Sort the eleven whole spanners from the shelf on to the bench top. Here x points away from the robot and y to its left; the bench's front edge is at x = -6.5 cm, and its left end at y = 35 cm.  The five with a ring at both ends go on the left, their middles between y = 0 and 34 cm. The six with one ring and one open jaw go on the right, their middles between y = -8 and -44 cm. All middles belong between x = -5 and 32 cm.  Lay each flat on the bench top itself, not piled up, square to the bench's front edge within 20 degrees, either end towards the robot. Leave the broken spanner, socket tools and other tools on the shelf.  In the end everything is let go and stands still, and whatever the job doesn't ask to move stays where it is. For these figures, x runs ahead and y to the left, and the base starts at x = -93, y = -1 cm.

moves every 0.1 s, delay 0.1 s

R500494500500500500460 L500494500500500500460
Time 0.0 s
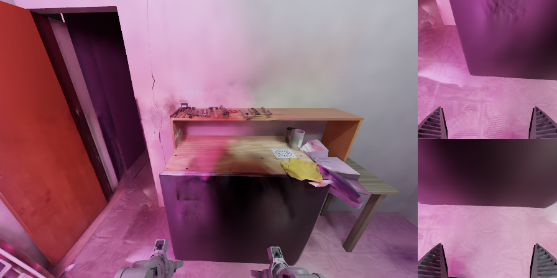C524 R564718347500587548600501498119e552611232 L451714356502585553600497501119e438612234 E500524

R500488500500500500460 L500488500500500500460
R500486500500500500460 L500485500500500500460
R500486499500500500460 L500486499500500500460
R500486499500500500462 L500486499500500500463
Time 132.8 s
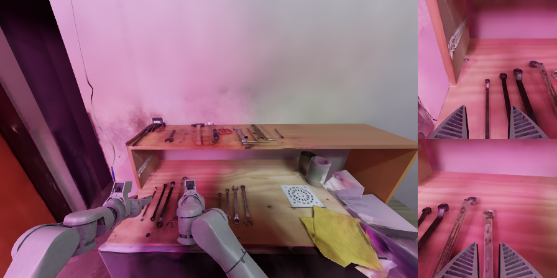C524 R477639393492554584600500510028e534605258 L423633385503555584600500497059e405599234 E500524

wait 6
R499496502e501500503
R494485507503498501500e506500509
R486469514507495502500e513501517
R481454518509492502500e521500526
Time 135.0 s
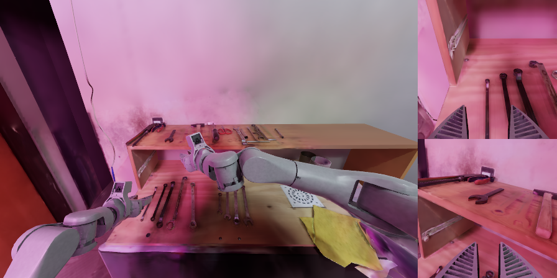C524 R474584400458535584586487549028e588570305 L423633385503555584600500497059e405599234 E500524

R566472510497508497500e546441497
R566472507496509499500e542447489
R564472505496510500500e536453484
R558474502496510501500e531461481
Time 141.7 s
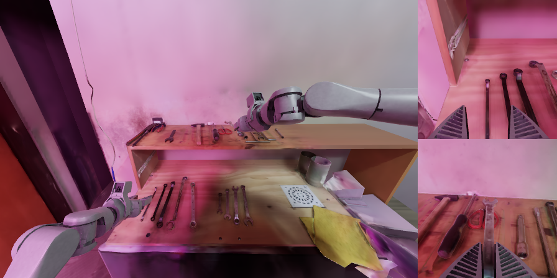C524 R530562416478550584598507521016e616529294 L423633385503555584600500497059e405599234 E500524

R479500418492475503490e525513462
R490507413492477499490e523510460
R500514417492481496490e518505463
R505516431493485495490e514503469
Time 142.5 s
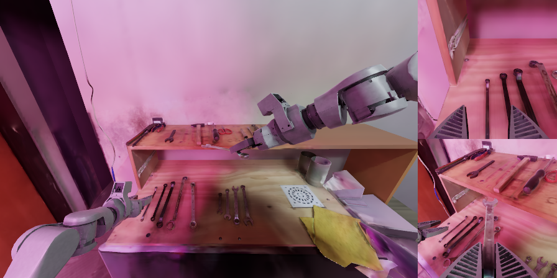C524 R519563367445561556578514561016e627533274 L423633385503555584600500497059e405599234 E500524

R502501501
R502500501
R502500501
R502500501
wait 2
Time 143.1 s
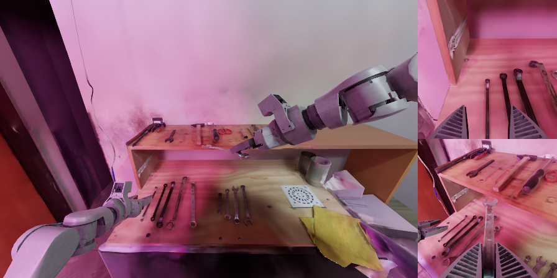C524 R520563367445561557578514561016e627534273 L423633385503555584600500497059e405599234 E500524

R512521502494504499490e500505500
R533560500485511496490e500514498
R537571494482511495490e500516497
R518541492489505497490e500509498
R504512497497501499490
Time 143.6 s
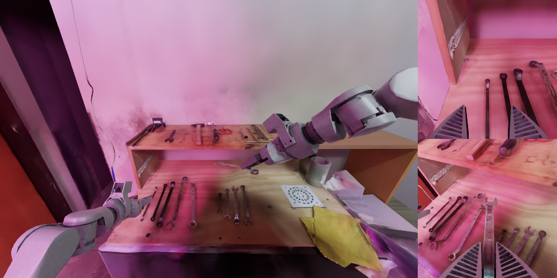C524 R531582367454573551585519549016e627537273 L423633385503555584600500497059e405599234 E500524

R498501499
hold
R498500499
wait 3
R500502502e500501500
R504510511501503499490e499505502
R509520524503506498490e497511505
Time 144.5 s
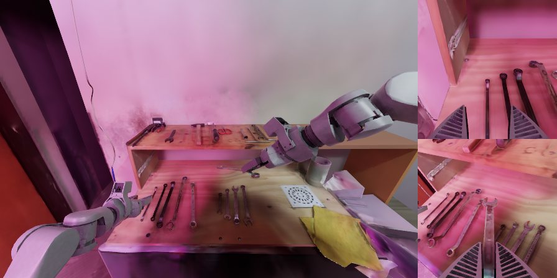C524 R531584366455574551585519548016e627538273 L423633385503555584600500497059e405599234 E500524

R512531533504507497490e495518507
R514540538504509496490e493524509
R515547540505510496490e491530509
R514551539507510496490e490536505
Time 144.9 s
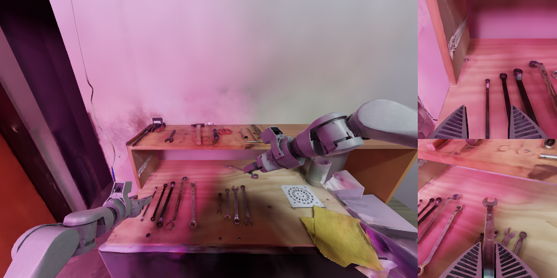C524 R537596382466571561591510539016e625546276 L423633385503555584600500497059e405599234 E500524

R514557534507511497490e488542501
R512559527507512498490e486546496
R512560519507513499490e485548490
R511558509507513500490e484549483
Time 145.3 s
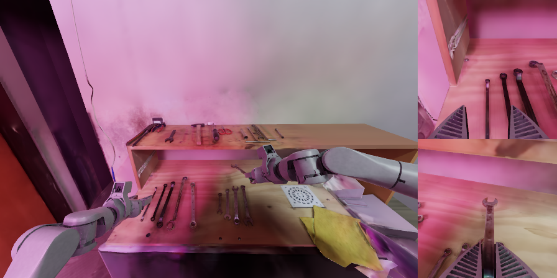C524 R544615398481563575597501524016e620562276 L423633385503555584600500497059e405599234 E500524

R512555500506512501490e484547477
R512553490506512501490e484544471
R514549483505512501490e484540468
R513542478504511502490e485534467
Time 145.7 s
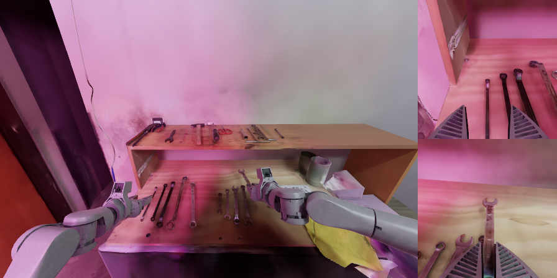C524 R550633399495553585600498507016e614579267 L423633385503555584600500497059e405599234 E500524

R513537476504510502490e486528468
R511531476503509501490e488521472
R510522481501507501490e491515479
R507513488500504501490e495508486
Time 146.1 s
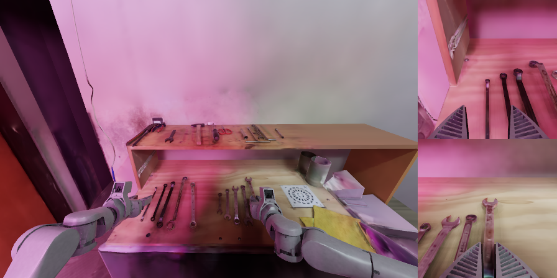C524 R554644392504547588600499495016e609589257 L423633385503555584600500497059e405599234 E500524

R505506494e498503493
R504502498
R504501500
R504501500
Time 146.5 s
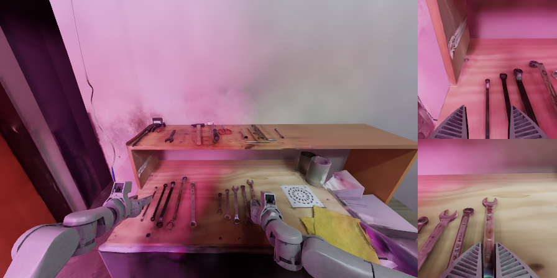C524 R554647389506547588600501493016e608591254 L423633385503555584600500497059e405599234 E500524

R504501500
R503501500
R502501500
hold
hold
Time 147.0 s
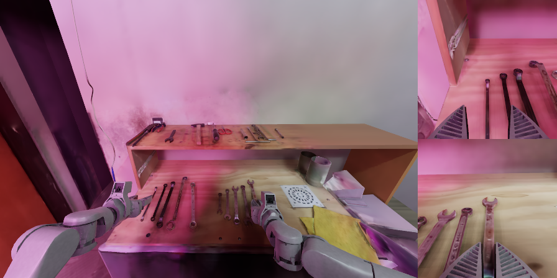C524 R555647389507547588600500492016e608591253 L423633385503555584600500497059e405599234 E500524

R501501500
R500501500500500500514
R500501500500500500511
R499500500500500500510
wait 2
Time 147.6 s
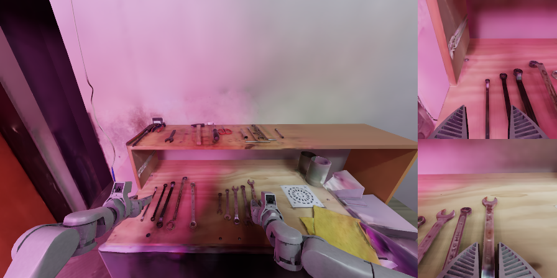C524 R555647389507547588600500492024e608592253 L423633385503555584600500497059e405599234 E500524

hold
R500494499
R500488498
R500487498e500502494
R500488497e498503493
R496493491
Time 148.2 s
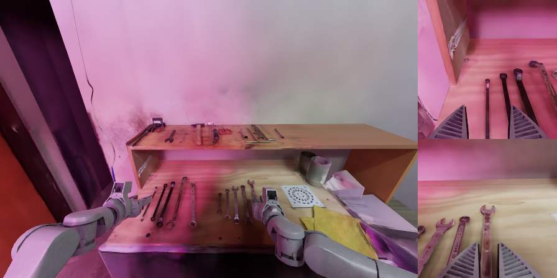C524 R556642390508546588600500491025e608591253 L423633385503555584600500497059e405599234 E500524

R497490492
R500493496
R500498498
Re497504496
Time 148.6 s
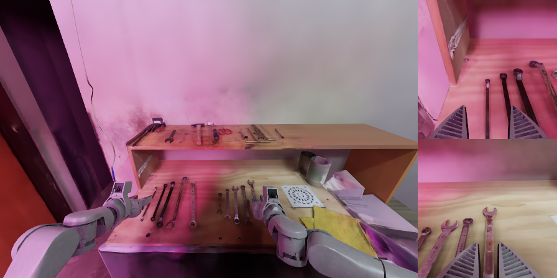C524 R555639388507547588600500492025e609591252 L423633385503555584600500497059e405599234 E500524

Re497504496
R496504497
R497502498
hold
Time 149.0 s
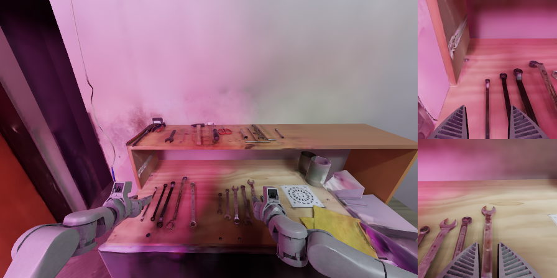C524 R556639387508547588600500491025e608592251 L423633385503555584600500497059e405599234 E500524

hold
hold
hold
hold
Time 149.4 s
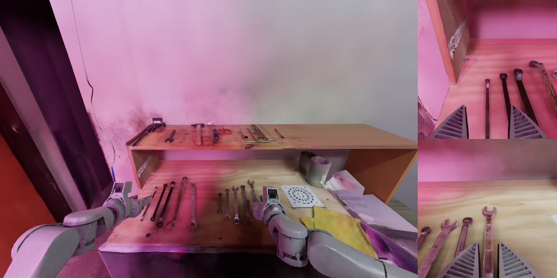C524 R555639387507547588600500492025e608592251 L423633385503555584600500497059e405599234 E500524

hold
R500494505e500500503
R502477516e500497512
R502452528500498501500e501493523
R501427534501496501500e503488532
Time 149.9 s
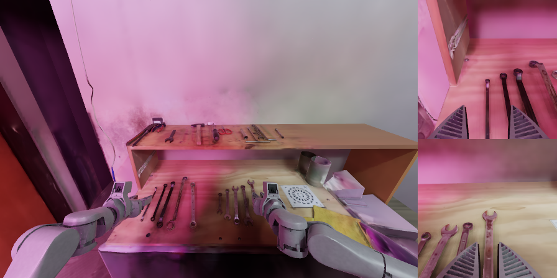C524 R556633391507548588600501492025e608590255 L423633385503555584600500497059e405599234 E500524

R494411530503492500500e504484537
R489400521504489499500e504480538
R485401508505488498500e504477536
R483409498506487496500e504477531
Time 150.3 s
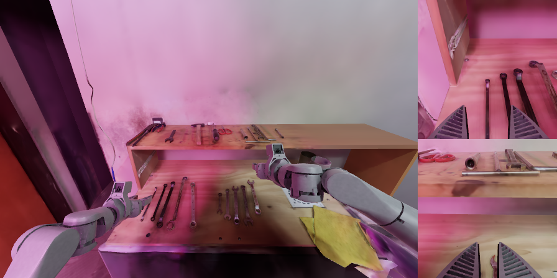C524 R553597401495545589600502504025e610584268 L423633385503555584600500497059e405599234 E500524

R487428492505489495500e504480524
R493455493504494497500e502487515
R499481498502498498500e501494506
R501496500
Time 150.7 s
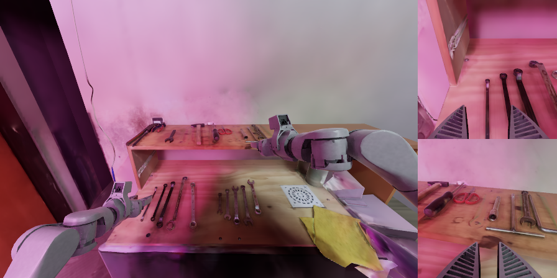C524 R548572399485540590599497517025e611578276 L423633385503555584600500497059e405599234 E500524

R502499501
R503500501
R503500500
R501500500
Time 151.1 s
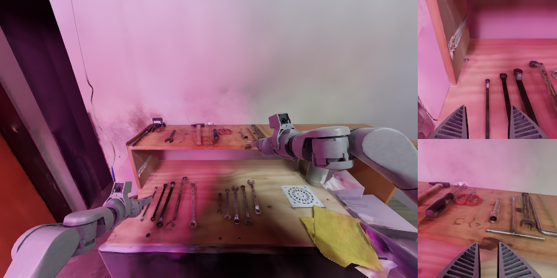C524 R548571399485540590598497517025e611577277 L423633385503555584600500497059e405599234 E500524

hold
hold
hold
hold
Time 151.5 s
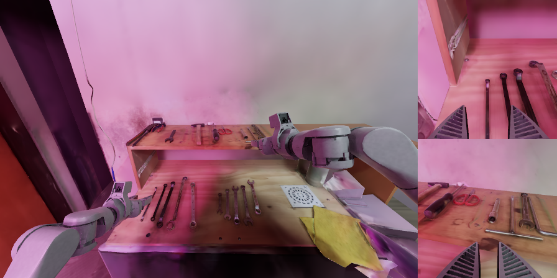C524 R549571399486540590598496517025e611577277 L423633385503555584600500497059e405599234 E500524

R502500504e499501501
R508497514500502501500e496501506
R515492527501504502500e491501513
R521488538501506503500e487500520
R524487546500506504500e482497527
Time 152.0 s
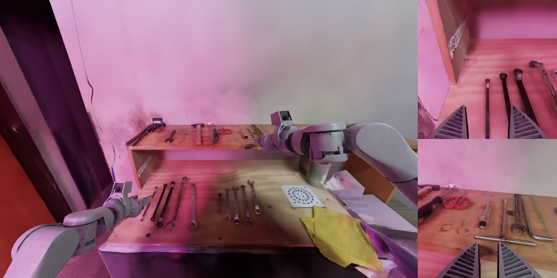C524 R554571406489541591599498512025e609577281 L423633385503555584600500497059e405599234 E500524

R525486551500506503500e479494532
R523488552499506503500e476490535
R518490551498506503500e473486537
R513491549497505502500e471481538
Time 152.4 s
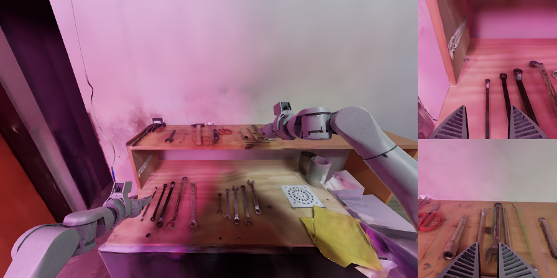C524 R565568426497542591600502503025e601574293 L423633385503555584600500497059e405599234 E500524

R506492544496503501500e471477537
R502493538495502500500e471474534
R497494532495502500500e472473530
R494495526495501499500e475474525
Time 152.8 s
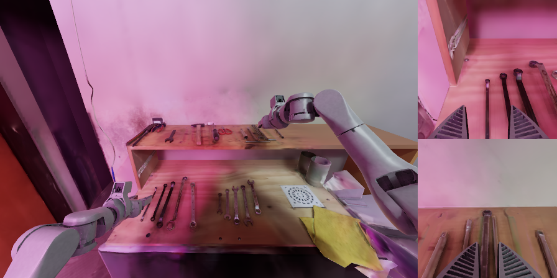C524 R570568443502549587600502497025e590566307 L423633385503555584600500497059e405599234 E500524

R493495519496500499500e479477519
R494494513497500499500e485482513
R495496508e491489508
R497496504e496496503
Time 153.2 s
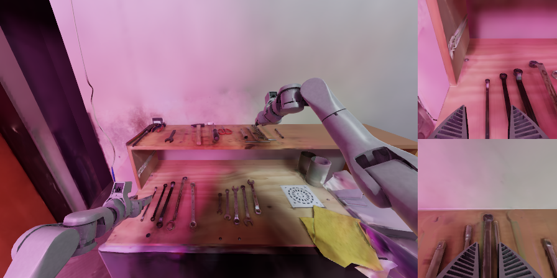C524 R568568450503554584600500496025e583558314 L423633385503555584600500497059e405599234 E500524

R498498501
hold
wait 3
R499511503e501505498
R499532507e504515493
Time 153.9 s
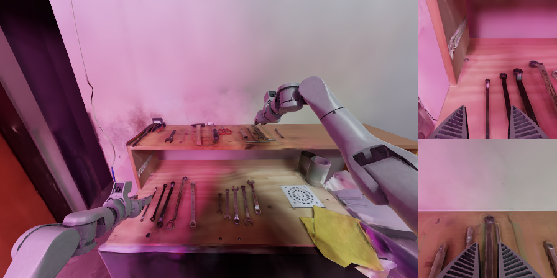C524 R567568451503554584600500496025e582558314 L423633385503555584600500497059e405599234 E500524

R501541506e505518491
R504525502e504510494
R503508500
R501502500
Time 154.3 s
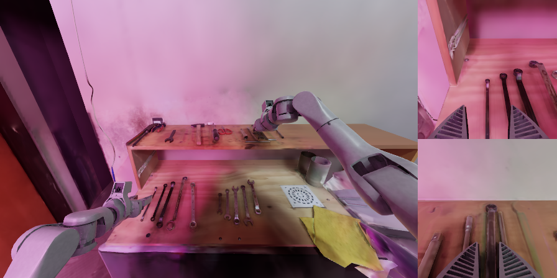C524 R567578452503554584600500497025e583562312 L423633385503555584600500497059e405599234 E500524

R500502500
R500502500
R501502500
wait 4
R501500500500500500493
R501500500500500500493
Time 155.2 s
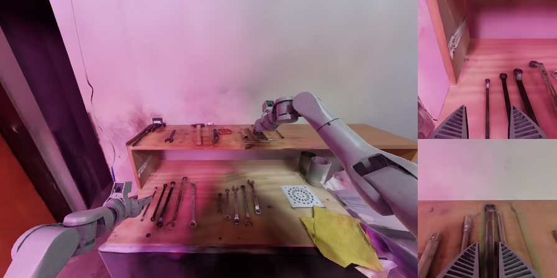C524 R568578453503554584600500496024e583562312 L423633385503555584600500497059e405599234 E500524

R501500500500500500479
R501500500500500500483
R501500500500500500490
R500500500500500500490
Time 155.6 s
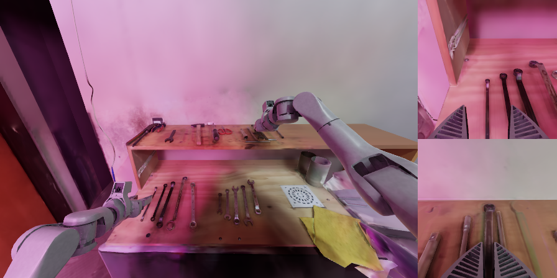C524 R568578453503554584600500496012e583562312 L423633385503555584600500497059e405599234 E500524

R500500500500500500490
R500494499
R500488498
R501484498
R501481498
R500480498
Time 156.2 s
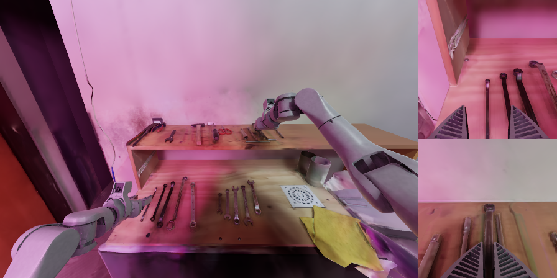C524 R568576452503555584600500496012e583561312 L423633385503555584600500497059e405599234 E500524

R499479498
R499480499e506488503
R499481499e507487502
R506483500
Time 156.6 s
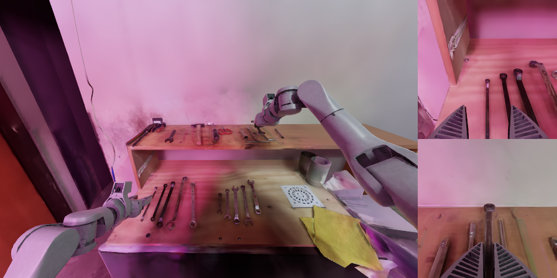C524 R567570450502555583600500497012e584558314 L423633385503555584600500497059e405599234 E500524

R504489501
R502495501
R501496500
R501497500
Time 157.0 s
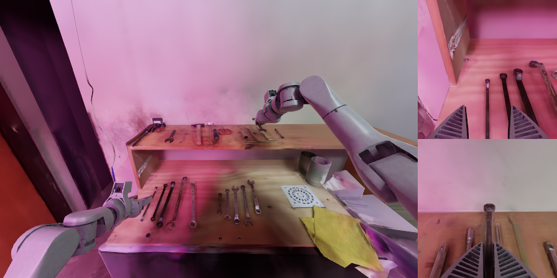C524 R568567450503554584600500496012e585556314 L423633385503555584600500497059e405599234 E500524

R501497500
R501497500
R501498500
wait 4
R501502497500499502490e504502498
R503507487499495505490e516509489
R505513470498490509490e532518478
R509514452499487511490e546523464
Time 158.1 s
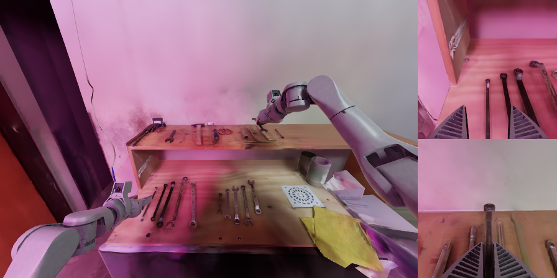C524 R568566448498554584600504500012e588557312 L423633385503555584600500497059e405599234 E500524

R507512433499483509490e554523451
R500510413498480504490e557514442
R486509397497477499490e555503437
R472516387494474494490e548491438
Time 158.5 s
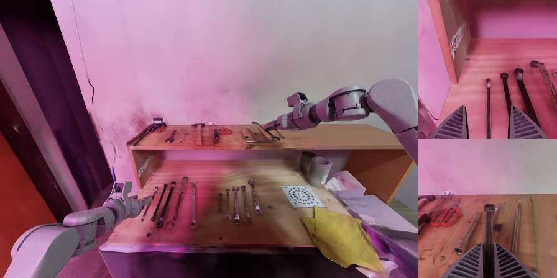C524 R566564417466551579594518529012e610563292 L423633385503555584600500497059e405599234 E500524

R462527383491473490490e539481445
R462532390490476489490e529477454
R468533408489481490490e519478467
R480528441491488493490e510485481
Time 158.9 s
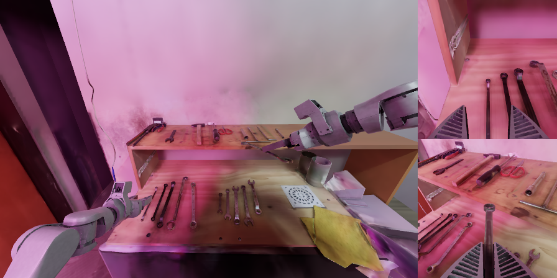C524 R549570373447562558580513559012e624557272 L423633385503555584600500497059e405599234 E500524

R494513476496495497490e504494492
R499504494
hold
hold
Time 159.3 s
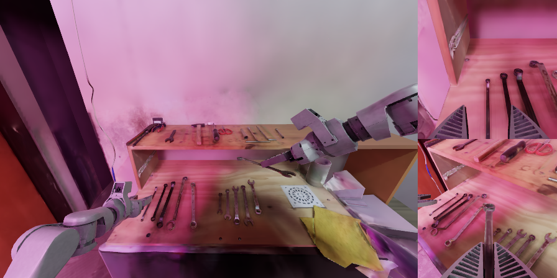C524 R546575363446568550576513564012e626553268 L423633385503555584600500497059e405599234 E500524

hold
R501505506501502500490e499505499
R506518524502506501490e496515498
R513535545504512502490e493528497
R519555557504517502490e488540493
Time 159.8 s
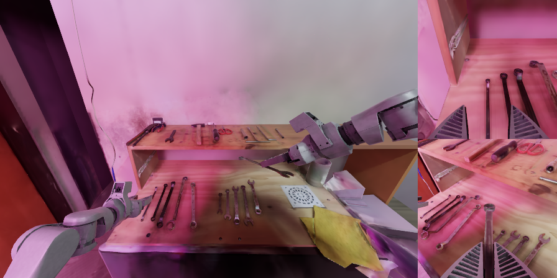C524 R549580370450566555580511559012e625558267 L423633385503555584600500497059e405599234 E500524

R523572558504520501490e484548488
R527581551505523501490e480552481
R528587537506524500490e476554472
R526589519505523499490e473551465
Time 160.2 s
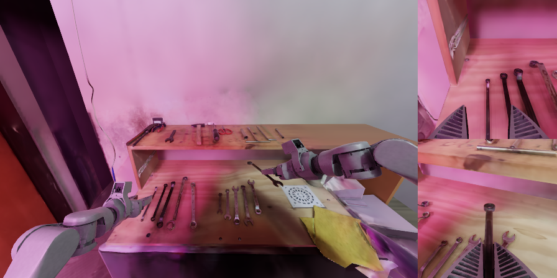C524 R562609393471561574594505533012e618575261 L423633385503555584600500497059e405599234 E500524

R521583501504521500490e472545462
R517570489504519500490e473537460
R511557480503516500490e475528463
R505540479503513500490e480519470
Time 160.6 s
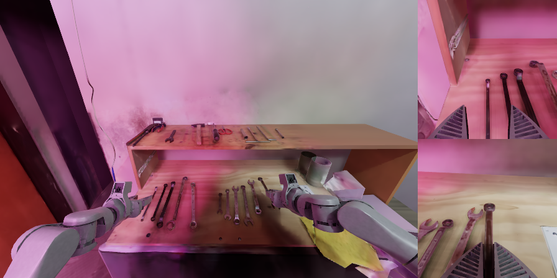C524 R571639394496556583600500505012e608592248 L423633385503555584600500497059e405599234 E500524

R502524484502508500490e488511481
R500509493500503501490e495504492
R501502498
hold
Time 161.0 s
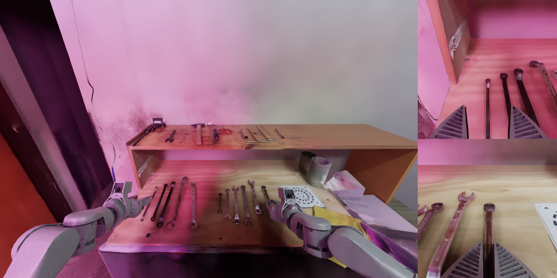C524 R572648389504554584600500496012e603596241 L423633385503555584600500497059e405599234 E500524

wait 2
R500501500
hold
R500501500500500500516
R501501500500500500516
R501501500500500500514
hold
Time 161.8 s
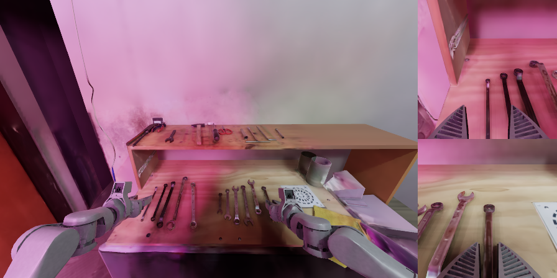C524 R572648389504555584600500495023e603597241 L423633385503555584600500497059e405599234 E500524

hold
hold
hold
R499494499500500500515
R499488498500500500515
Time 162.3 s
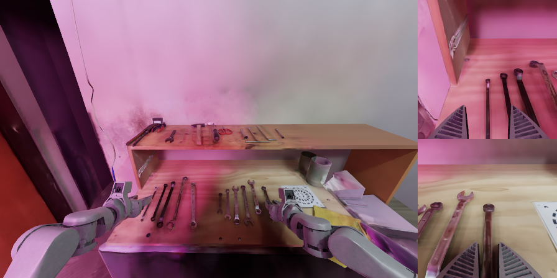C524 R572648389504555584600500495028e603596241 L423633385503555584600500497059e405599234 E500524

R500485497500500500509
R500486496
R500486496
R499486496
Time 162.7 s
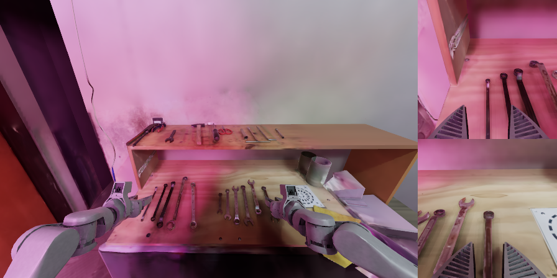C524 R572642388504554584600501495039e604595241 L423633385503555584600500497059e405599234 E500524

R500486496
R500491497
R500493494500500499521
R499492490500500499521e499501492
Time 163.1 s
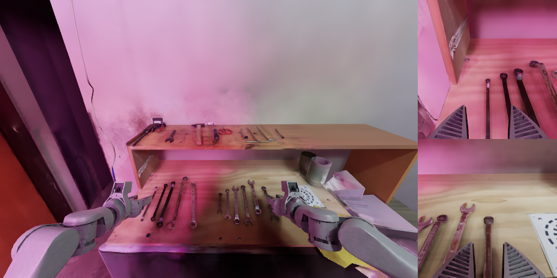C524 R572637387504554584600500495044e606594241 L423633385503555584600500497059e405599234 E500524

R499492488500500500512e499501490
R498493486
R498493486
R499493487
